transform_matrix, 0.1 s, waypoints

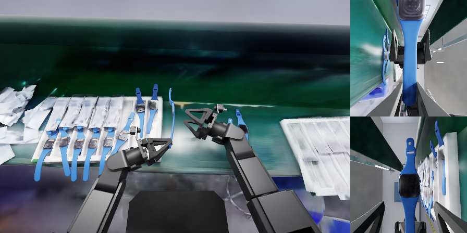R 496 -29 135, 46 89 1, 0 1 -100, 71. L 401 37 133, 42 -91 1, -2 0 100, 19. Base. Camera 220 24 625, 50 -1 -87, -1 -100 1
right matrix: 0.886 0.002 0.464 0.496 -0.464 0.006 0.886 -0.029 -0.001 -1.000 0.006 0.135; gripper: 0.071
left matrix: 0.909 -0.018 0.416 0.401 0.416 0.004 -0.909 0.037 0.014 1.000 0.011 0.133; gripper: 0.019
base: 0.000 0.000 0.000

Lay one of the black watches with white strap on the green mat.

right matrix: 0.882 -0.002 0.471 0.499 -0.471 0.013 0.882 -0.026 -0.008 -1.000 0.011 0.134; gripper: 0.072
left matrix: 0.905 -0.021 0.424 0.401 0.424 0.000 -0.905 0.038 0.019 1.000 0.009 0.133; gripper: 0.000
base: -0.001 0.001 0.000
